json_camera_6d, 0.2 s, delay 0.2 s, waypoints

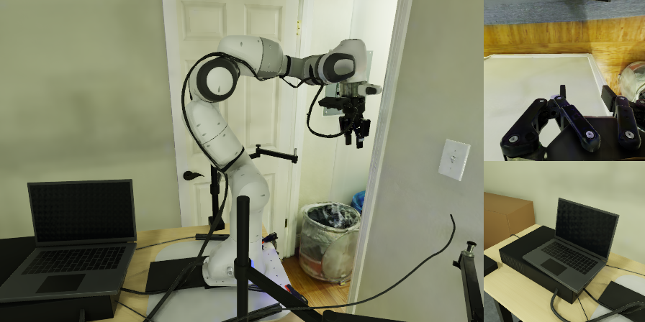R 399 -59 1016, 13 95 28, -27 -24 93, 53. Camera 643, 0 -94 -35
{"arm": {"position": [0.399, -0.059, 1.016], "rotation": [-0.954, 0.199, -0.223, -0.268, -0.240, 0.933], "gripper": 0.053}}

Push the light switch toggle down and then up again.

{"arm": {"position": [0.449, -0.052, 0.997], "rotation": [-0.930, 0.354, -0.098, -0.288, -0.538, 0.792], "gripper": 0.000}}
